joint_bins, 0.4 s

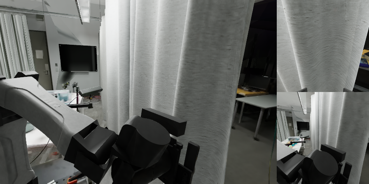R joints -50 94 69 5 -59 -19, 386 -243 269, 97 19 -18, 19 -98 2, 74. Camera 134 -440 534, 51 83 -25, 86 -52 3

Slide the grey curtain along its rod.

114 164 148 176 103 157 255
